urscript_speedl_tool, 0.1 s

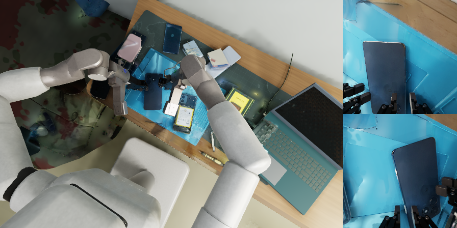R -35 869 290, -40 91 10, -88 -41 23, 19. L -122 871 282, 40 92 -1, -92 40 3, 21. Camera 892, 0 98 19, 100 0 0

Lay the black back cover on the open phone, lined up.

speedl(in_tool([-0.001, 0.000, 0.014, 0.00, 0.00, 0.00]), a=5) # right
rq_move(187) # right
speedl(in_tool([-0.001, 0.007, 0.008, 0.00, 0.00, 0.00]), a=5) # left
rq_move(183) # left
